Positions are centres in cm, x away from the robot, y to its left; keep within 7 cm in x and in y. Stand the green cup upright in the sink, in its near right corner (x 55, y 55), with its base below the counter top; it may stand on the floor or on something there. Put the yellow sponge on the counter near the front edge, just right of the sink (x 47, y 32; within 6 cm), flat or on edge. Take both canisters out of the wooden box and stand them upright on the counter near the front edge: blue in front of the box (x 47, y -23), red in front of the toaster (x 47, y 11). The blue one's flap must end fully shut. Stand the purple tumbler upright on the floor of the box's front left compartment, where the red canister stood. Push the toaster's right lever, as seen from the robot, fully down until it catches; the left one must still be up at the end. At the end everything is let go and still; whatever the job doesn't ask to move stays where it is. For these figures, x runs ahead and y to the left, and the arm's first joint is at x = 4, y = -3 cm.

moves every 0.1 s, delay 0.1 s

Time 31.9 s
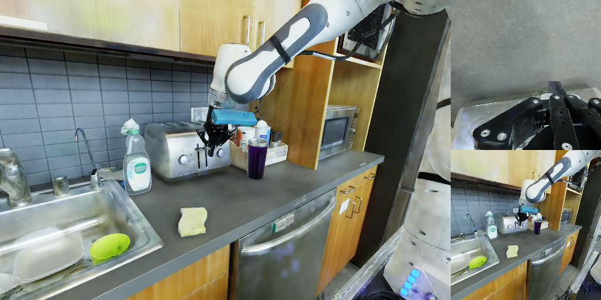C516 R489557431481596518412491453000e595447365

R499484532504489505500
R497486534503490505500
R494488533503490505500
R492489534503490505500
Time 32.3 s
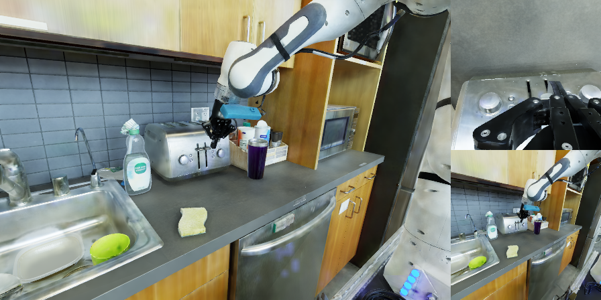C516 R490553441476595520418491443000e596447366

R491491533503491505500
R490495524502494504500
R487501521501496503500
R484504518500497503500
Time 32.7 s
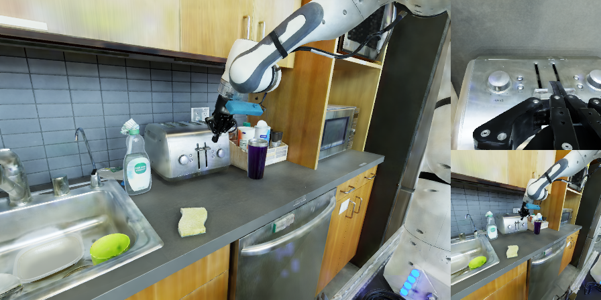C516 R491550448472594521422491438000e596447367

R483505518500497503500
R483505519500498503500
R484505519500498503500
R485505518500498502500
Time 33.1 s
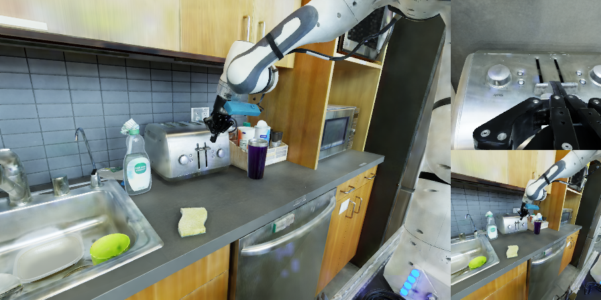C516 R489550451472594521423491437000e594448369

R485505517500498502500
R486504517500498502500
R488503514
R490503512
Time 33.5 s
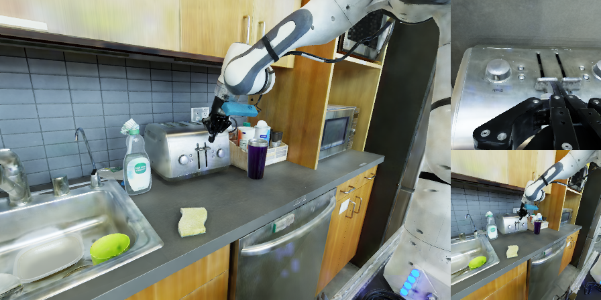C516 R487551453471593521423491437000e592450371

R491502510
R492502509
R492501508
R493502508
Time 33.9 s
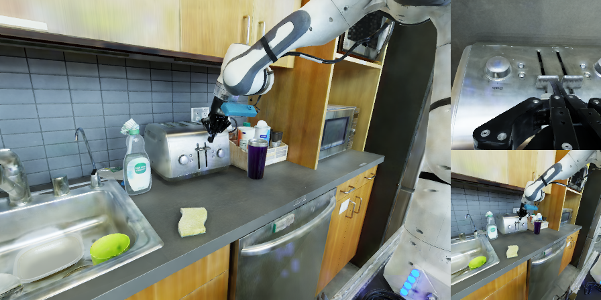C516 R487551454471593521423491437000e592450372

R493502507
R495502505
R496501503
R498500500
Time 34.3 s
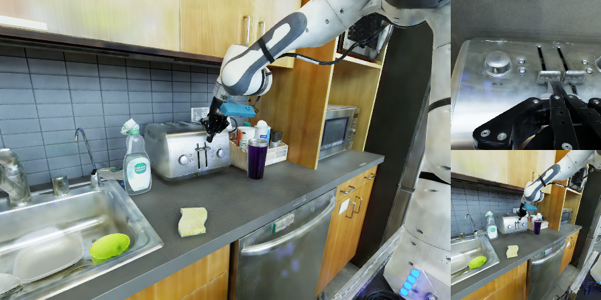C516 R485552456470593521424490436000e591451373

hold
R500499498
R500499498
R500499498
R500499498
R501499498
R501499499
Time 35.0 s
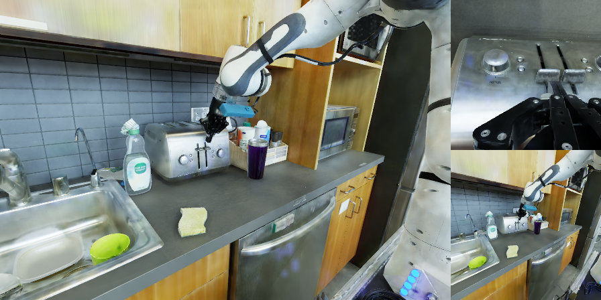C516 R485552456470593521424490435000e590451374

R501499499
R502499499
R502499499
R502499499
R502499499
R502499499
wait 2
R502507499
R503515499
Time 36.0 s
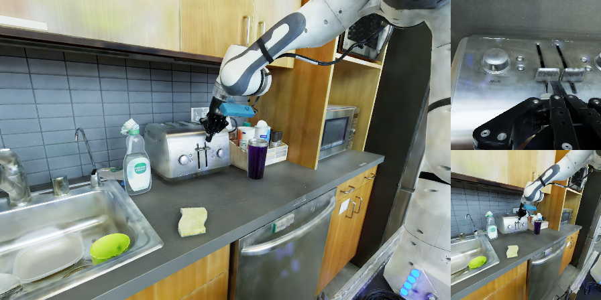C516 R485552457469593521424490435000e590451374

R503521499
R502525500
R500527501
R498528502
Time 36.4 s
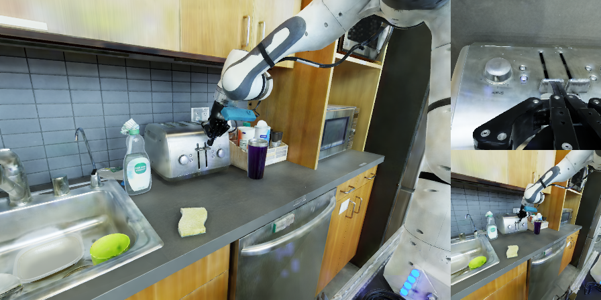C516 R486556456470593521424490436000e590451374

R497528502
R497527502
R496528503
R496531503
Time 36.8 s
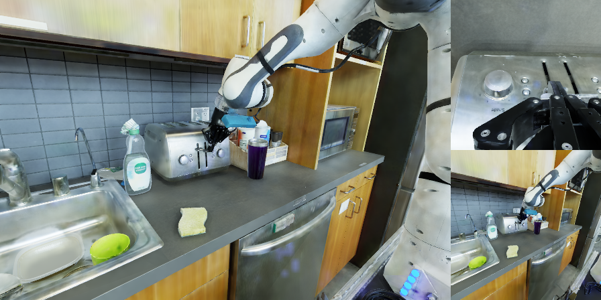C516 R487561455470593521424489436000e589452375

R496533504
R495533504
R495533504
R495533505
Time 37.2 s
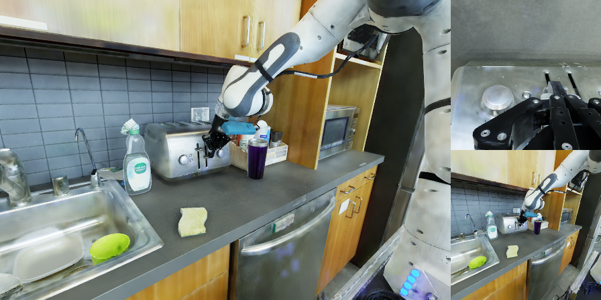C516 R487568455470593520424489436000e587454377

R495532505
R495532505
R495533505
R495530506
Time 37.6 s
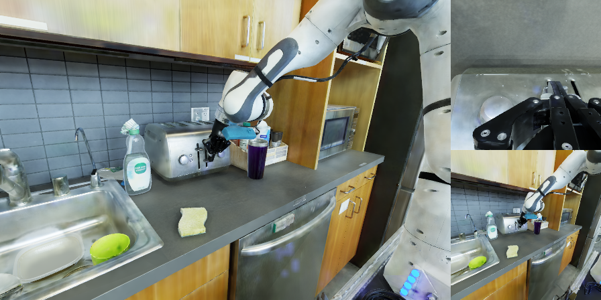C516 R487571454469593521424489436000e586455378

R494530506
R494529506
R494529507
R494528507
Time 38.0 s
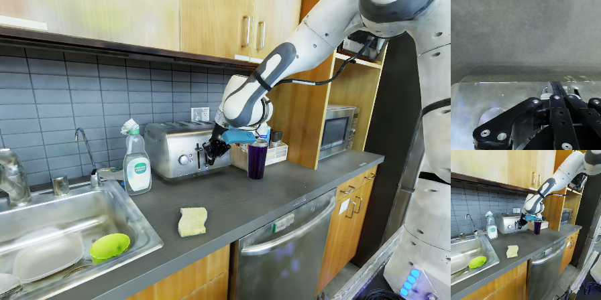C516 R488575454469593520424489436000e585455379

R494528507
R494527507
R494527507
R494527507
R494527507
R494527507
R494527507
R494527507
R494527507
R494527507
R494527507
R499513501
R503499494
R511479492502502500500
R519459490503504500500
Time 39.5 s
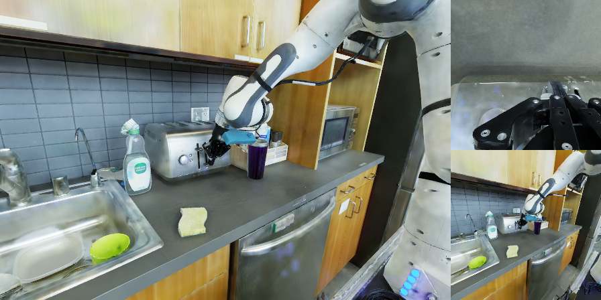C516 R488574454469593521424489436000e585455378

R528445503506511500540
R535438515508517499540
R540441524510521498540
R540446528510523499540
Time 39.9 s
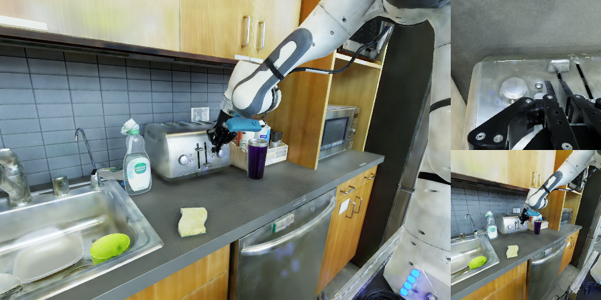C516 R493559457470591530418492443016e592450372

R539457530511524499540
R537464531511524499540
R535474532511524499540
R533479532510524499540
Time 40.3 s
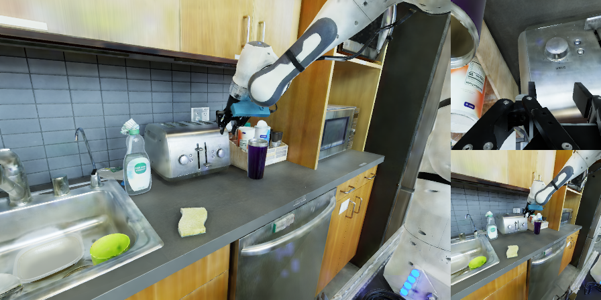C516 R505544467479586547407497463050e600447366

R523486525508518499533
R522488528509518499524
R523489531510519499516
R518492527508515499507
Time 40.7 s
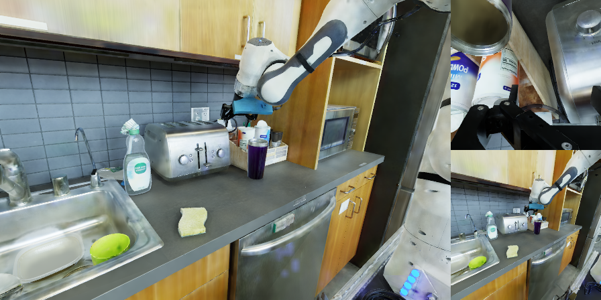C516 R513540474489582556402499481083e602446366

R517493528508515499500
R516495527508514499500
R515496528508514499500
R512498525507512499500
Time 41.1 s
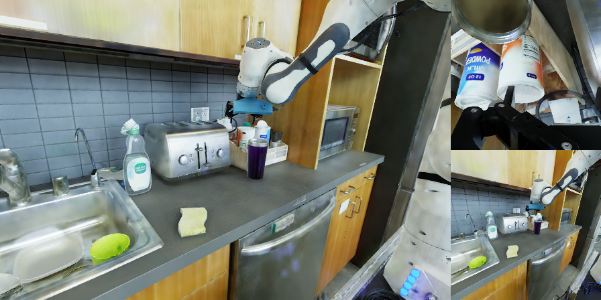C516 R519538480497578563400500495087e602446366

R509500524507510499500
R507501522506509499500
R505502521506508499500
R504502520505507498500
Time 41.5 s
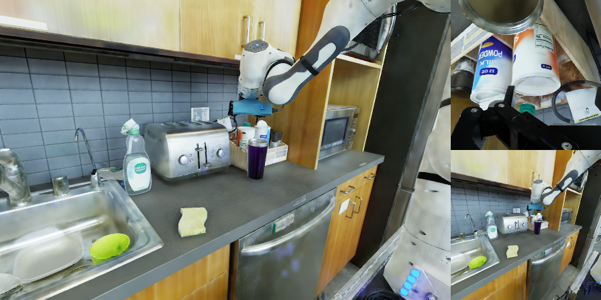C516 R523537484502575566400499505087e602446367

R504501519505506498500
R504501519505506498500
R504501519505506499500
R502501516505505499500
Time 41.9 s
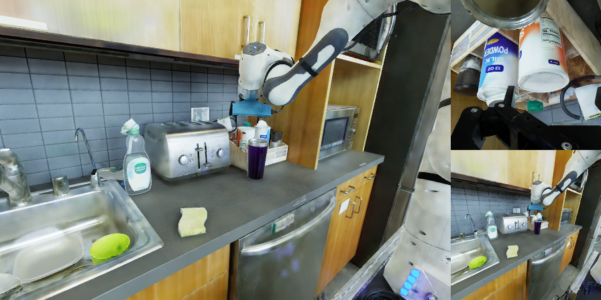C516 R525537486506573568400499510087e601447368

R500501514504503498500
R499501512503502498500
R498501511503502498500
R498501511503502498500
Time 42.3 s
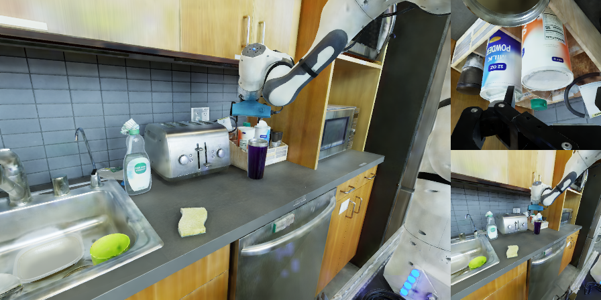C516 R526537487507573568401499512087e600447368

R498501511503502498500
R497502509
R497502506
R497501503
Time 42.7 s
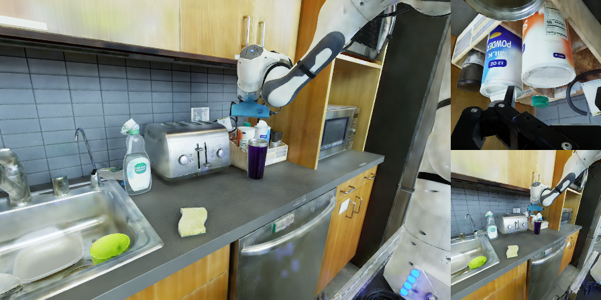C516 R526537490509571570401500513087e599447369

hold
hold
R501498498
R502499498
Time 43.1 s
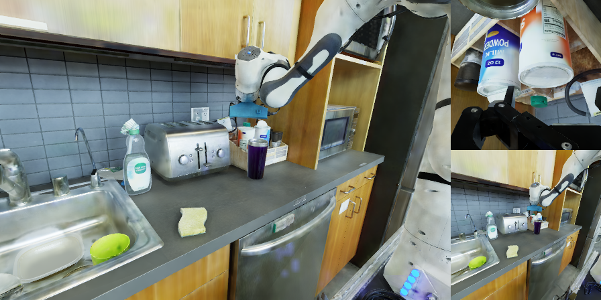C516 R525538491510571570401500514087e598448370

R502499498
R502499498
R501499498
R501499498
R501499498
R501499498
R502499498
R502499498
R502500498
R502501498
R501501498
